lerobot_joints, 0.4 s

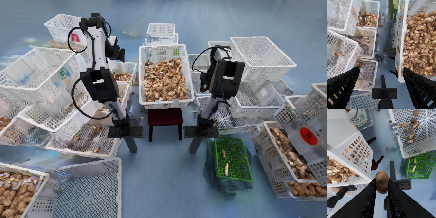R joints -12 82 70 -83 -10 6, 215 -247 459, -5 19 -98, -34 -93 -16, 23. L joints 13 78 100 -85 7 10, 276 275 619, 47 -2 -88, 1 -100 2, 94. Camera -404 7 1039, 62 -1 -78, 0 -100 1
{"right_j1.pos": -12.3, "right_j2.pos": 81.9, "right_j3.pos": 70.0, "right_j4.pos": -83.0, "right_j5.pos": -9.6, "right_j6.pos": 6.2, "right_grip.pos": 25, "left_j1.pos": 12.8, "left_j2.pos": 77.7, "left_j3.pos": 100.0, "left_j4.pos": -85.0, "left_j5.pos": 7.1, "left_j6.pos": 9.9, "left_grip.pos": 100}

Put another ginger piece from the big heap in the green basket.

{"right_j1.pos": -24.6, "right_j2.pos": 78.2, "right_j3.pos": 61.2, "right_j4.pos": -79.0, "right_j5.pos": -7.5, "right_j6.pos": -10.8, "right_grip.pos": 19, "left_j1.pos": 12.8, "left_j2.pos": 77.7, "left_j3.pos": 100.0, "left_j4.pos": -85.0, "left_j5.pos": 7.1, "left_j6.pos": 9.9, "left_grip.pos": 100}
